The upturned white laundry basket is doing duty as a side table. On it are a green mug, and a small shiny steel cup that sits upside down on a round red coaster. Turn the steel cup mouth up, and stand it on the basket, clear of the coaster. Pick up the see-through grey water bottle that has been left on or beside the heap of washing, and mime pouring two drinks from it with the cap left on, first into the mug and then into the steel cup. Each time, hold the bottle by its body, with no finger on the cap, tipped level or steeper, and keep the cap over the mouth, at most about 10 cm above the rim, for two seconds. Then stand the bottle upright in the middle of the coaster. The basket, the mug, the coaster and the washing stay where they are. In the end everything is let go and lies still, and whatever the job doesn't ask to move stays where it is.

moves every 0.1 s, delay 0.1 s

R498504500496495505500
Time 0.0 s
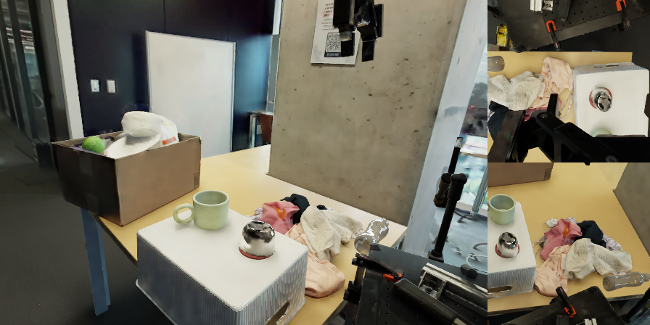C518 R558495386510599489430500428088e646431319

R496508501493490509500
R493515501490486515500
R492521502488485518500
R491529501489486521500
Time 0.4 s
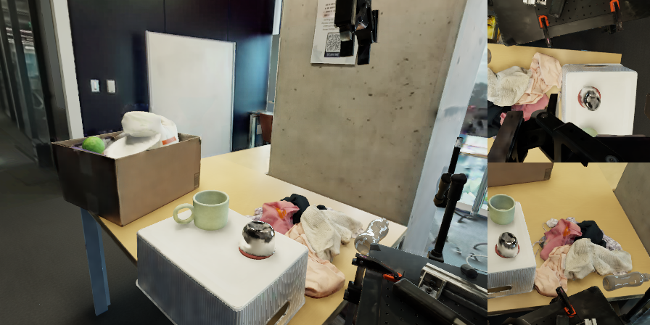C518 R557496386504599484437490423088e646431320

R490533501489486522500
R489538499491487524500
R488541498492489525500
R488544498494491526500
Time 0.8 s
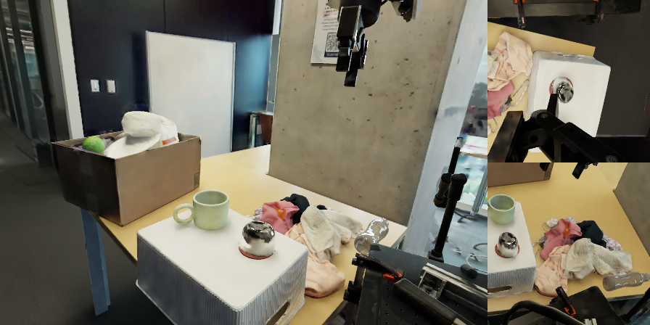C518 R554505388486595472453469417088e647431321

R488546498495492526500
R488547498497493526500
R488548499498495526500
R491536498499497520500
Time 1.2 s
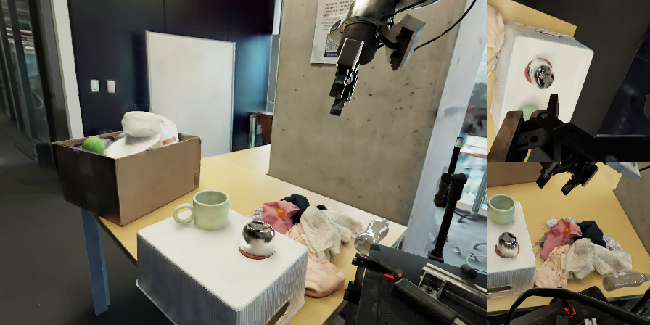C518 R550519389466587465469455417088e648431323

R491536499501498520500
R489537500502499521500
R490531500502499518500
R492537501503500518500
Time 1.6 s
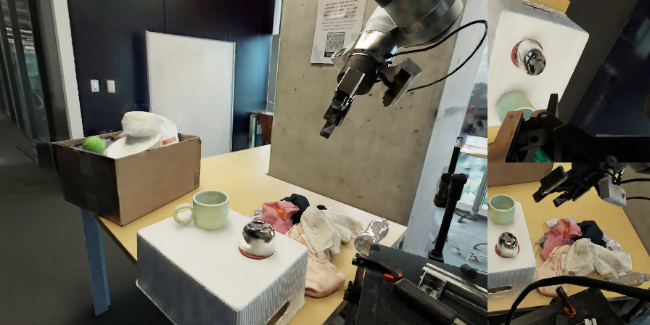C518 R547530389450578463481449416088e647431326

R490539502505501520500
R491534502505501517500
R492539503506502517500
R491541504508503518500
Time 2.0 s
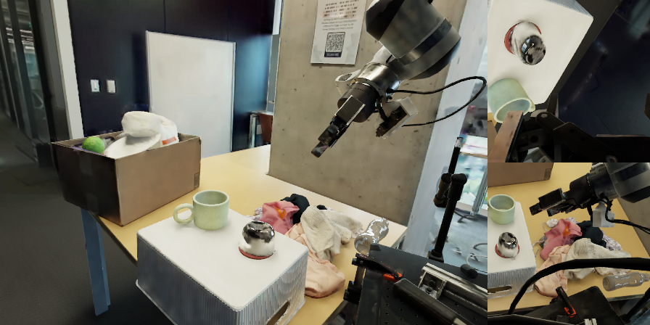C518 R544541390436569465490448415088e643431330

R492536504508503516500
R493541505509503515500
R491542506511504516500
R492535505510503513500
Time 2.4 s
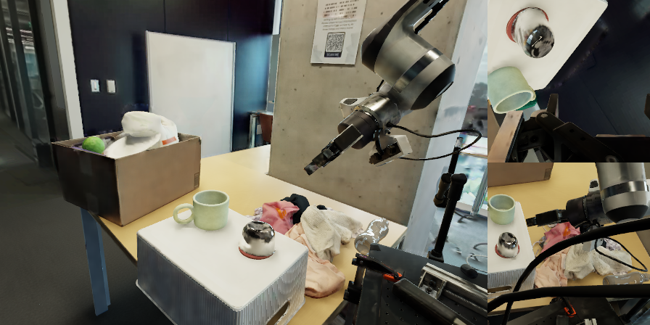C518 R541551390424559472495452412088e635432335

R492538504512503514500
R490539504513504516500
R491531504511503514500
R492535504514504513500
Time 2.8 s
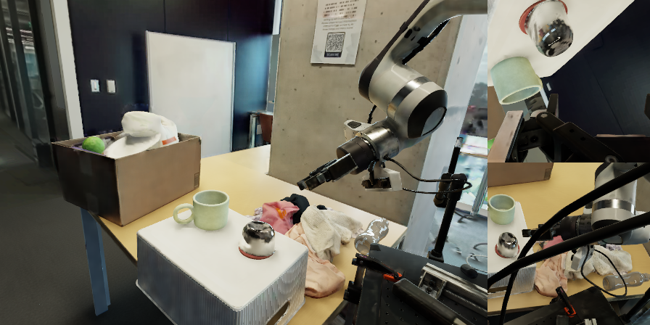C518 R538564391414549482498463407088e623436341

R492533506515504512500
R493527506514504511500
R493525504514503510500
R493522503514503509500
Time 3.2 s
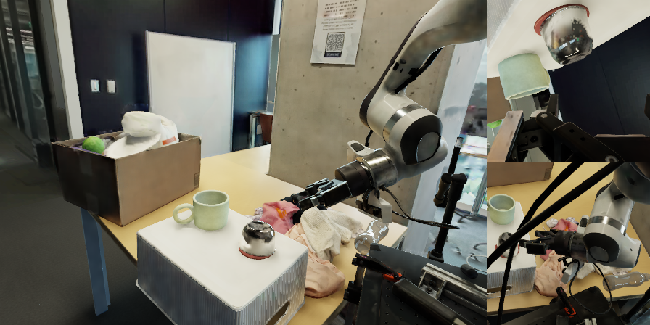C518 R536573392410542490498473404088e614440346

R493518504514503509500
R495515504512503507500
R496512505511503506500
R496509505511503506500
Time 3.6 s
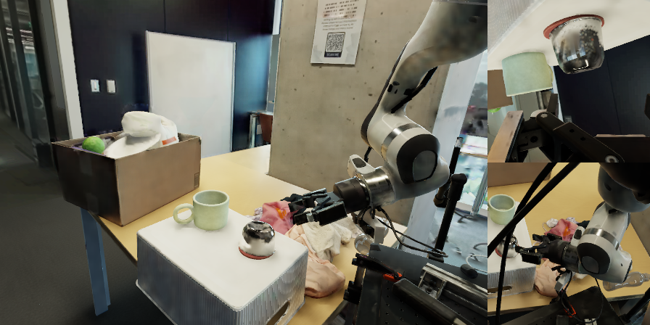C518 R534579392407537497497484401088e607445349

R496507505511503506500e481512502
R496506505511503506500e479513499
R496507504511503505500
R497507502510502504500
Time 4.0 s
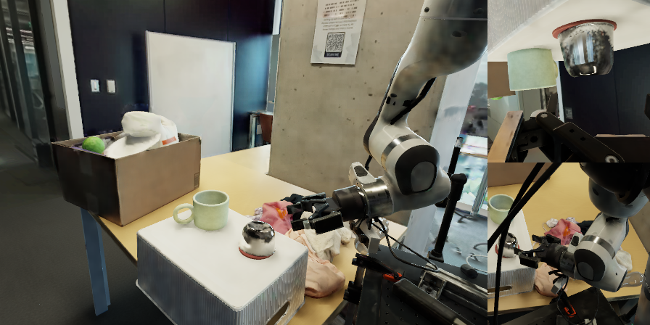C518 R532582393405532503495494400088e601449350

R499504501507501502500
R500502500505501501500
R501498502504501501500
R502495503503501502500
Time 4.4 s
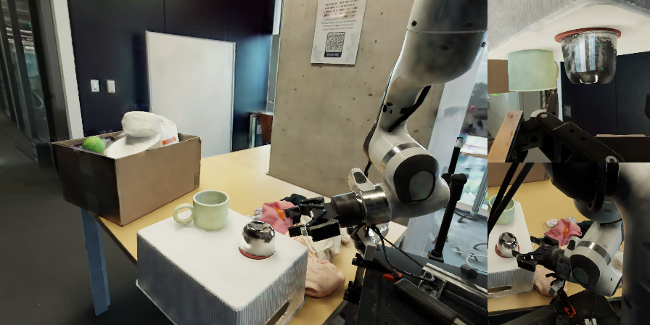C518 R531584393405531504495498400088e595452347

R502495504503501502500
R502495503503501502500
R502497501
R501498499
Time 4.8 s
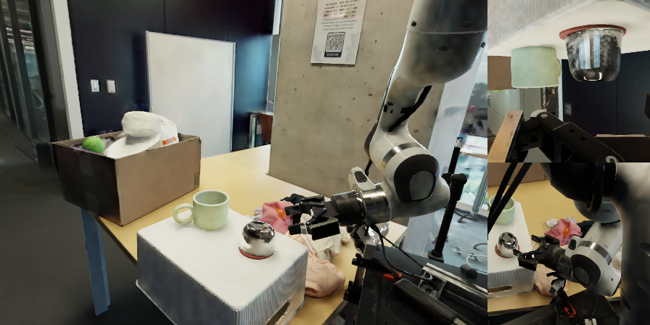C518 R532583394405530505494499400088e595452347

R501499498
R501500498
hold
hold
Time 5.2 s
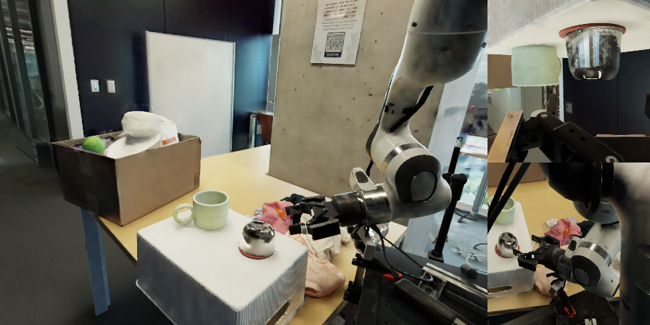C518 R532583393405530506494499400088e594452347

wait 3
R489509501
R477519502
R469528502e463531492
R462534502e455539488
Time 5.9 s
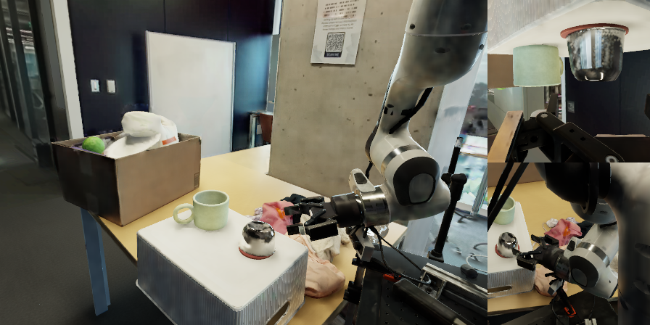C518 R530584394404529507492500400088e592454346

R460537501
R464534502498498499500
R469528504496499499500e466535485
R475521505495500500500e472529485
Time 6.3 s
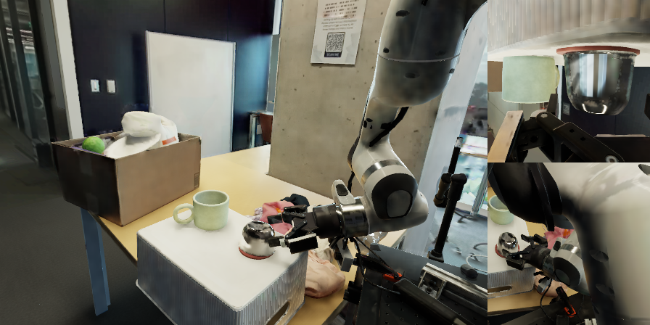C518 R520592394404529507494505400088e582462343

R479516504493501500500
R485512502493501500460
R490508502492501500460e490512493
R495505502492501500460
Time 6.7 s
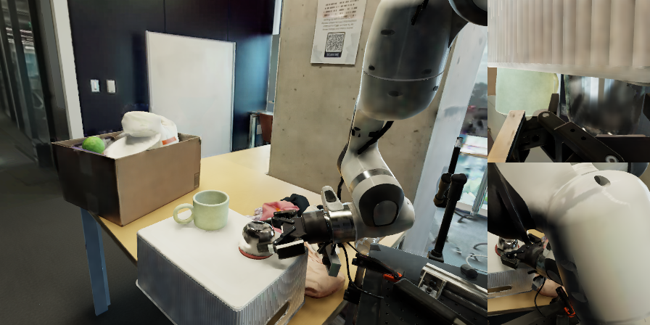C518 R515595394404529507495507400080e577468339

R497504502492501500460
R497504501492501500460
R496504501492501500460
R496504500493501500460
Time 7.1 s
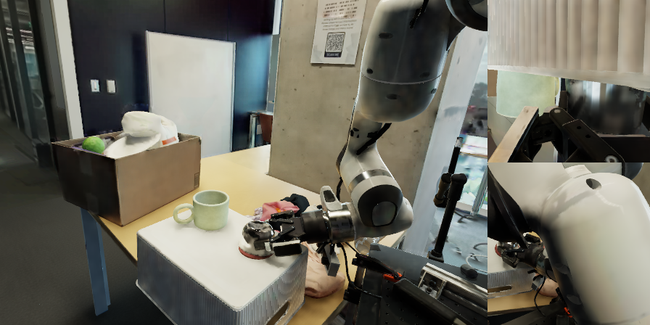C518 R515595395404529507494504400070e576469338

R497504500495501499490
R498505499496500499490
R498505498
R498506498
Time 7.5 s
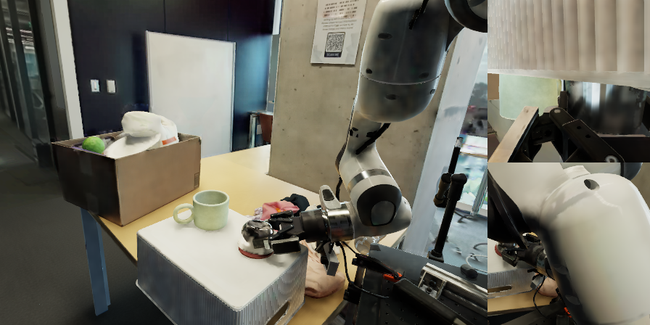C518 R514595395404528506493501400070e576469338

R498492497
R497478496500497499490
R488458491500494501490
R481440486501491502490e524461478
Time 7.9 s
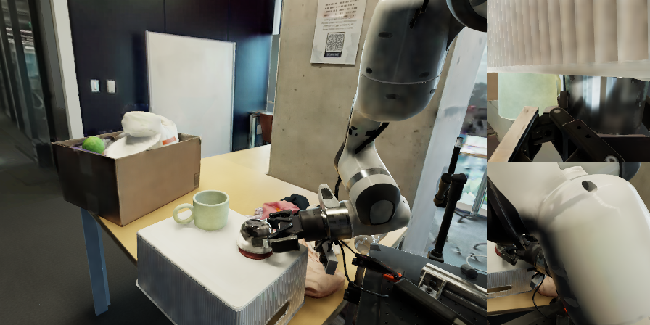C518 R513594395404528505495499400070e576468337

R477443483501491503490e521466478
R479455482500492502490
R484472482500493501490
R490483486500494501490
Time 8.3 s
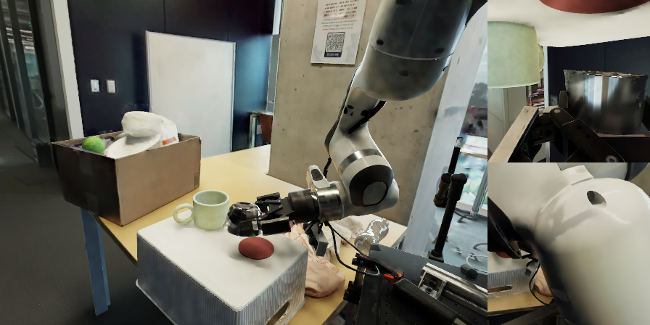C518 R505581391403525496504500400070e578463331

R494488491500495501490e503495493
R495488494500496501490e501497492
R496489493501496501490
R496491492501496501490
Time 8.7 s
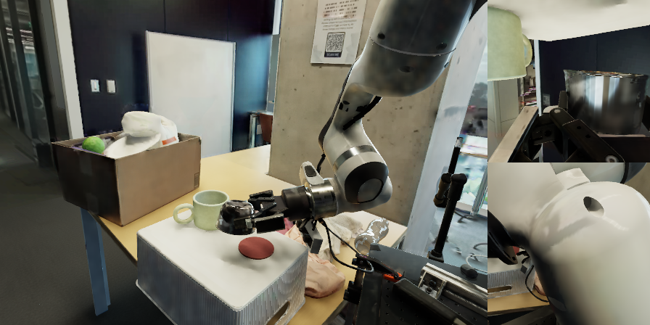C518 R501578388403524492508499400070e578463328

R496492493501496501490
R496492495500496502490e498502493
R499492497500497502490e497503492
R501494498
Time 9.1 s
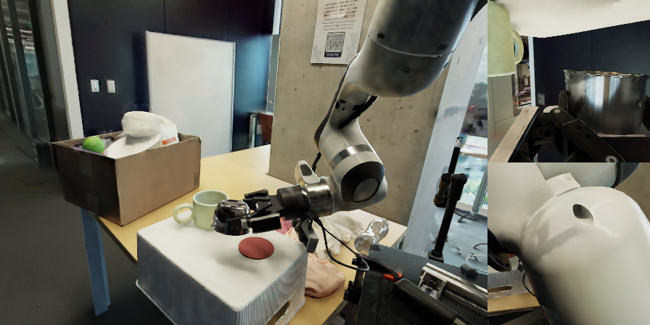C518 R498577386403523489511499401070e577464326

R503495499
R503495501
R504494502
R504493503
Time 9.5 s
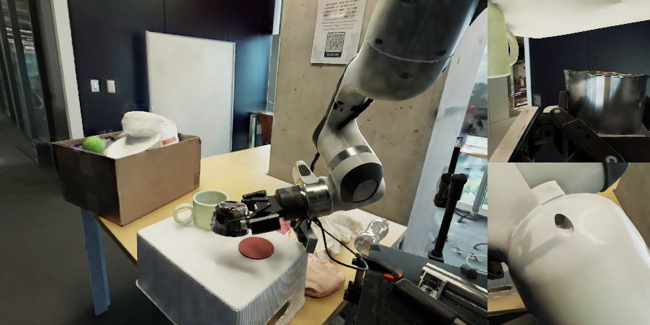C518 R498578385404524487513499401070e576465324

R504493502
R504495501
R503497499
R503498498
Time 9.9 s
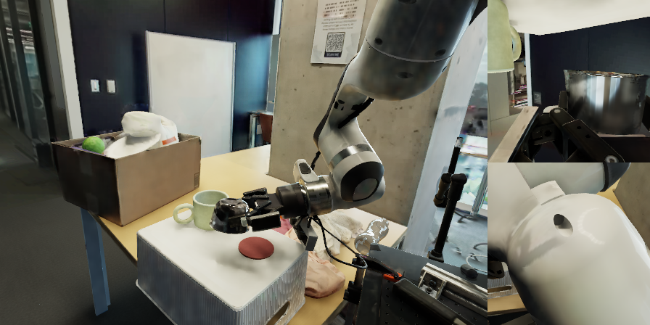C518 R498577386403523488513500401070e576465324

R503498498
R502497499
R501497499
R500496499
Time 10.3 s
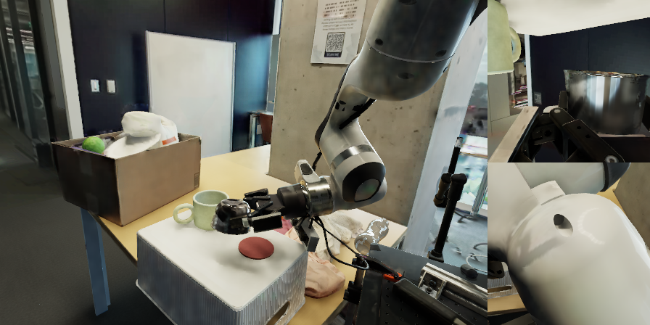C518 R499577386403523488512499401070e576465324

R500497499
R500498500
hold
hold
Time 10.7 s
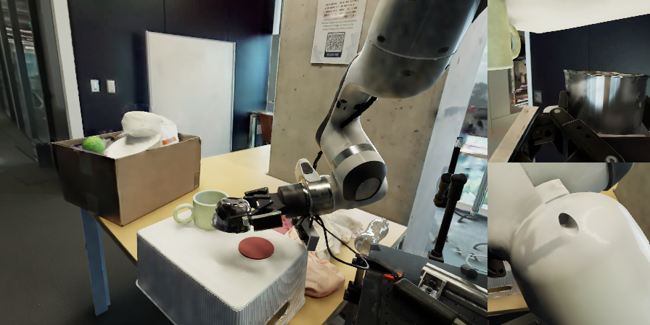C518 R499576386403522488512500401070e577464325

hold
hold
R500502499
hold
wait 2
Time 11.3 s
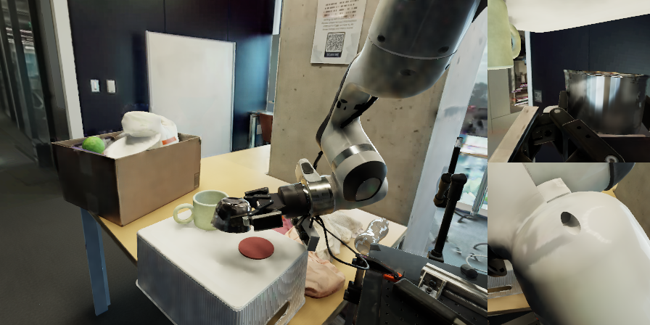C518 R499576386403522488512500401070e577464325

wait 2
R499501500478505497490
R499500500457510494490
R499499501439514492490
R499497503431516492490
R498496504427517492490
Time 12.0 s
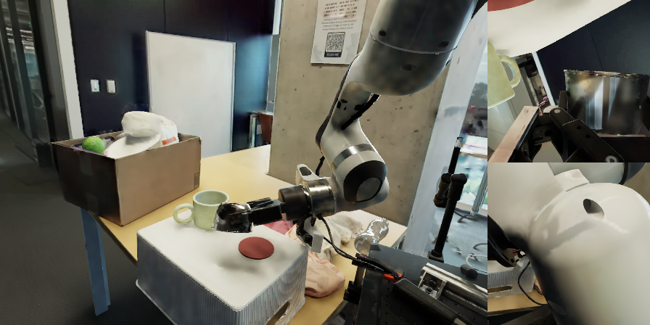C518 R500577385403523488502460408070e579462329

R498497504426518491490
R497499503425518491490
R497500502425518491490e516490522
R498501502424517491490e515492522
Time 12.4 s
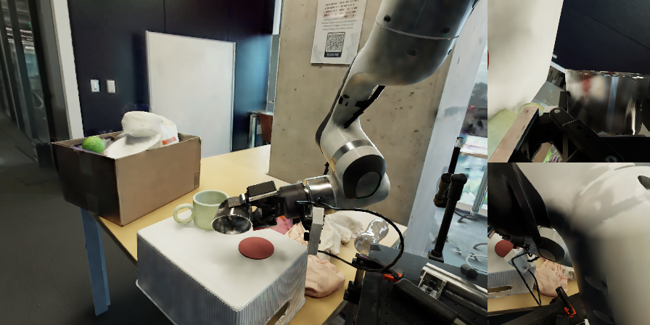C518 R499575385403522488483407468070e584458336

R499502503424517490490
R499503504423517490490
R499504503423518490490
R499506501422518490490
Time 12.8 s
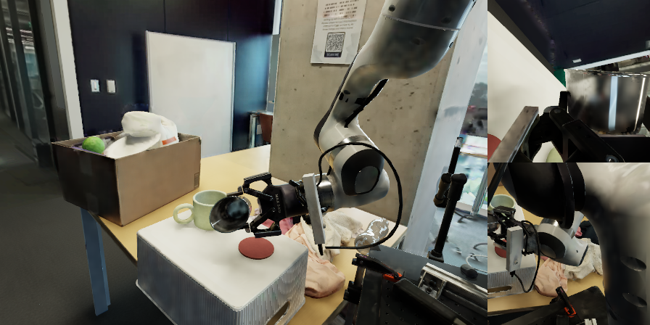C518 R499574386403521488476409534070e588455341

R499507500422518489490
R500508500422517489490
R500508501422517489490
R488514494443509492490
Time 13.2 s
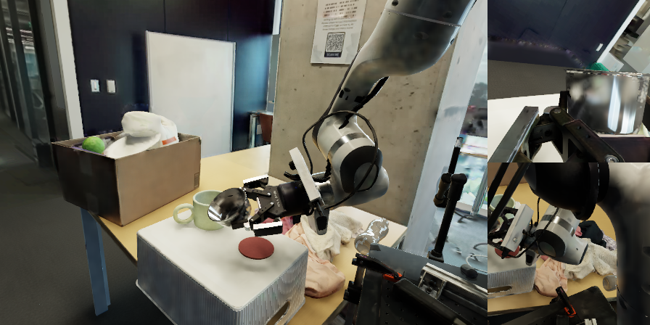C518 R499574385403521488480461590070e591454345

R476520487464501496490
R468526482480495498490e477528512
R466537481487492500490e469538514
R469544484491492500490
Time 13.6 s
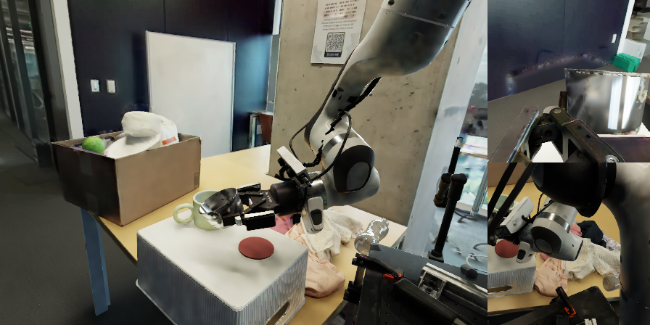C518 R493574382403519482481493598070e591456347

R474547488492492500490
R483540492492495500490
R488538495492495500490
R492535496492496500490
